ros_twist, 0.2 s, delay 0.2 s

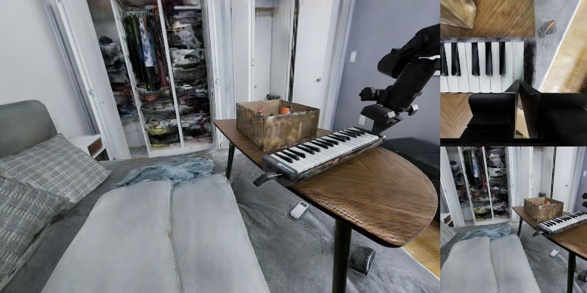R 498 -151 44, 25 8 -96, 20 -98 -3, 0. Camera 131 446 258, 87 -27 -41, -31 -95 -4

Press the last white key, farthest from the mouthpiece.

twist: {linear: {x: 0.006, y: 0.000, z: 0.047}, angular: {x: 0.00, y: 0.00, z: 0.00}}
gripper: {position: 0.000}
